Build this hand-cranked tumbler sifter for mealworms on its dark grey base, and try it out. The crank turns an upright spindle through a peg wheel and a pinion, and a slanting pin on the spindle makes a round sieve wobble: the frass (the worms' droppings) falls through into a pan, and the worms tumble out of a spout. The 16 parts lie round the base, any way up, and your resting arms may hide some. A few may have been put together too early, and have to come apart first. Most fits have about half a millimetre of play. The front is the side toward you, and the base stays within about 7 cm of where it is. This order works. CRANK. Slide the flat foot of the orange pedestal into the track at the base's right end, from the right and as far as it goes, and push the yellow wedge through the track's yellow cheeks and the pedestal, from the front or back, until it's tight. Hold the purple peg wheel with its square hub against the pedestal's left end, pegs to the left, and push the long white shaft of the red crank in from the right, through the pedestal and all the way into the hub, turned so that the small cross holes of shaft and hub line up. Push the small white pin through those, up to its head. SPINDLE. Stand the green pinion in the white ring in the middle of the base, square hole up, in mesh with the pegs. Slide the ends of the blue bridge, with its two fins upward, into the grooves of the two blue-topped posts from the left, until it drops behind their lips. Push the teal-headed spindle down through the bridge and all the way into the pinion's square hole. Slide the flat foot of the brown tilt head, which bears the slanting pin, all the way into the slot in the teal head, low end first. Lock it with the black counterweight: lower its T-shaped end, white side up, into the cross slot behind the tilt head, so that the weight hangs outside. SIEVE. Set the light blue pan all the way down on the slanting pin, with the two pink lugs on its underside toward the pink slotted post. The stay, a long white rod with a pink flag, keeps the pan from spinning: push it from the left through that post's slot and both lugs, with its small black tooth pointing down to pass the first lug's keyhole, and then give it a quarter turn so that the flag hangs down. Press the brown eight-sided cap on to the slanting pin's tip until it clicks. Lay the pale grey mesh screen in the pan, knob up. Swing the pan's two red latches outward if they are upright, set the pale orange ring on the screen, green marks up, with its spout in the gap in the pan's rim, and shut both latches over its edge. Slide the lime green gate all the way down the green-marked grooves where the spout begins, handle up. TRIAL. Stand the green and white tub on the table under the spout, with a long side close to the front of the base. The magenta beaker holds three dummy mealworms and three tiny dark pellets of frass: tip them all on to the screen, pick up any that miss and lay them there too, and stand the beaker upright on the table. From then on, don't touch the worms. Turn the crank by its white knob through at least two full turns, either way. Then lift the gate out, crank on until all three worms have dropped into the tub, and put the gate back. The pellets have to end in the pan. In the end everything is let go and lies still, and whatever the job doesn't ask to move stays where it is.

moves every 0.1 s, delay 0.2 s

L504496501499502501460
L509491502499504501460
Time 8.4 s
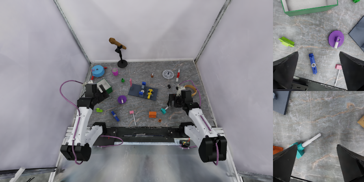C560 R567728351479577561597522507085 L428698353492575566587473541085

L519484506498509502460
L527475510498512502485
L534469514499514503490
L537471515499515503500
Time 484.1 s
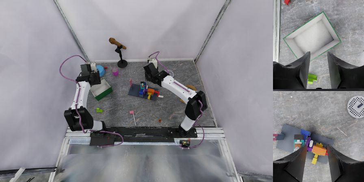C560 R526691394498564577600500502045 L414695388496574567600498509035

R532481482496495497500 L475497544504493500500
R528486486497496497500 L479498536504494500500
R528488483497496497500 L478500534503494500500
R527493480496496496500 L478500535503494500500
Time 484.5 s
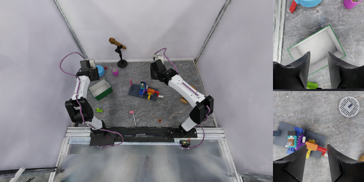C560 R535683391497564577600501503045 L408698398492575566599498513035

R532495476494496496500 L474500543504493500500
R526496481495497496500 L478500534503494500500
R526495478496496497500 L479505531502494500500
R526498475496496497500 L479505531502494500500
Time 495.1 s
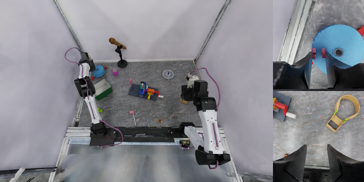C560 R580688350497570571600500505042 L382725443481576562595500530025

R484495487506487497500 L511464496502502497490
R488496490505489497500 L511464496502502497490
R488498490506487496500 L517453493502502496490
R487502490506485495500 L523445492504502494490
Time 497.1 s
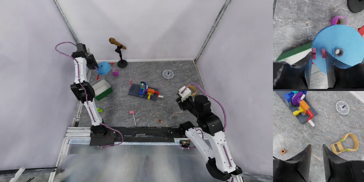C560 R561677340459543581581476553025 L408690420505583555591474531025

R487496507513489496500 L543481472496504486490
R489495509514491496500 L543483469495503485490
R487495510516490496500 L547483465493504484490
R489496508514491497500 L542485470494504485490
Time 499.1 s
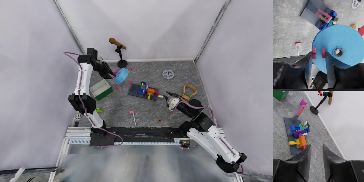C560 R537667346427505568551438559025 L451674382547583531573444540025

R478501503515492501500 L540494467486505483490
R477501501516492501500 L541496466485505482490
R474504498517490501500 L544498464484505482490
R475507496516491501500 L547498461483506481490
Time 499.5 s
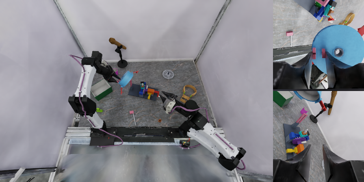C560 R531667346421497562546431556025 L460675375555581522568442544025

R479507496516492502500 L547497462482506481490
R482504494515493503500 L544498463482506482490
R487502495513495503500 L542501462480506483490
R490502495511496502500 L541503461479506483490
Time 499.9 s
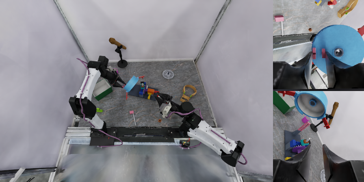C560 R523669344416491553541425552025 L471678365563577508564442549025

R493503496509497502500 L539502462479506484490
R497503498507498501500 L538503461479506484490
R500504500506500501500 L537504461478506485490
R502503501505500501500 L533504462479505486490
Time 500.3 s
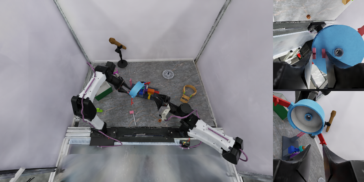C560 R520668342414484548541422548025 L481683355569572493563446556025

R502506501504501500500 L529504466480505487490
R502507501 L524502471482504488490
R501508501 L521500475483504489490
R502509502 L518498478485504490490
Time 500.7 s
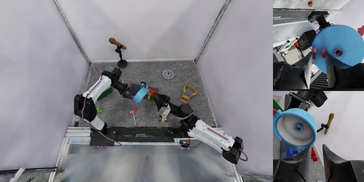C560 R519667342414481547542422546025 L488689346572566479562452561025

R502509502 L514495482487503491490
R502509501 L512496484487503492490
R501508501 L511497484487503492490
R501503500 L511498483487503493490
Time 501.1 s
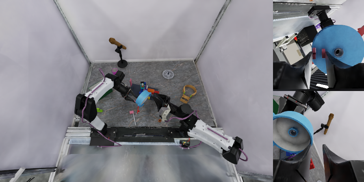C560 R519667342414481547542421546025 L492691342573563474562454563025

L511499482486503493490
L509497485487503494490
L507494490489502494490
L506491495491501494490
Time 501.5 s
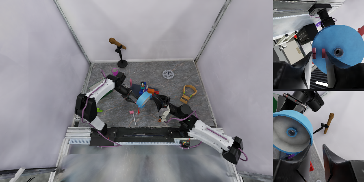C560 R519669342414481547541420544025 L493693340574561471563455564025

L506490496492501495490
L506490496492501495490
L506490495492501494490
L506490495492501494490
L506490495492501494490
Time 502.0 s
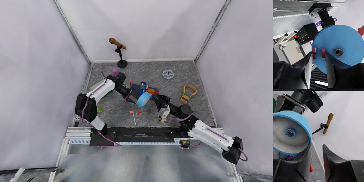C560 R520668342414481547542420544025 L493693340574561471562455564025

L505491496493501495490
L504492496493501495490
L503493496495501496490
L502494497497501497490
L501496498
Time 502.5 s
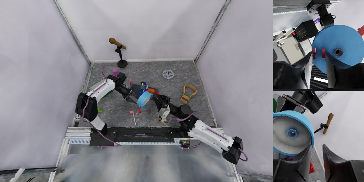C560 R520668342414481547542420544025 L494692340576557468561456566025

L501498499
hold
hold
hold
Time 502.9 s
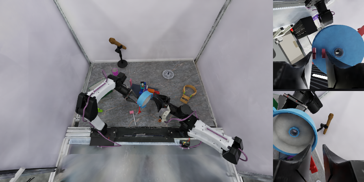C560 R520668342414481547542420544025 L495690339577554466560456567025

L499502500
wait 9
R497493503501501500511
R494486506503501501511
R487485510503502501508
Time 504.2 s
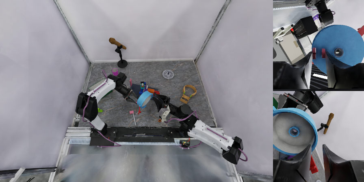C560 R520669342414481547541420544026 L495690339577554466560456566025

R483481512503502502500
R485474511505502504500
R488466509506502506500
R490464507507502508500
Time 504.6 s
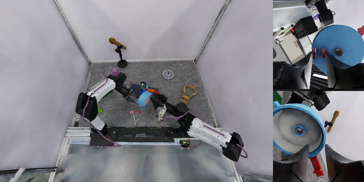C560 R515673344413488548536419547035 L495690339577554466560456566025

R492465505506501508500
R495471503506501507500
R498476501505500506500
R499478499505500505500
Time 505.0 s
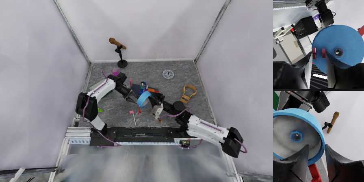C560 R512672346413488548537419546035 L495690339577554466561456566025

R498482498504499504500
R498485498503499504500
R498486498503499504500
R498485498503499504500
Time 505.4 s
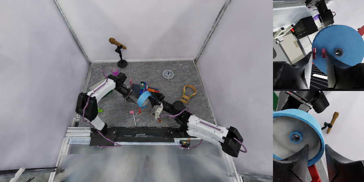C560 R512672346413487548537419545035 L495690339577555466561456566025

R498485498503499504500
R498485498503499504500
R498485499503499503500
R498485499503499504500
R498486499503499503500
R499486499503500503500
R499489499502500502500
R499491500
R500494501
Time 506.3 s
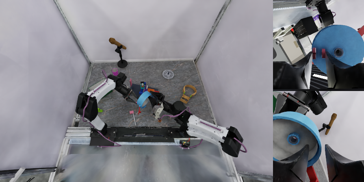C560 R512670346413485547538419544035 L494690339577555466561456566025

R500498501
hold
R500502501
hold
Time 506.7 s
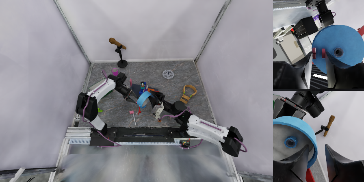C560 R512667346413483546539419543035 L494690339577555466561456566025

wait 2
R500501500500500500465
R500501500500500500465
R500501500500500500478
R501499501500501501493
R501499501500501501493
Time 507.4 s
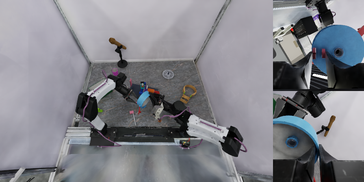C560 R511668346413483546538419544009 L495690339577554466560456567025

R501499501500501501493
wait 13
L500500500500500501514
L500500500500500500511
L501500500500500500510
R500501498
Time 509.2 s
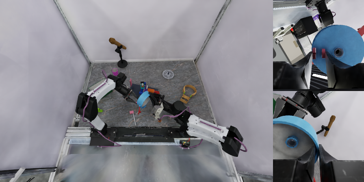C560 R511668346413483547539419543008 L494690339577555466560456567031

R499502498
R499503498
R498504498 L495495504502500500500
R498503498 L489490508504500500500
R498503498 L482486511504500501500
R499503499 L477483514504500501500
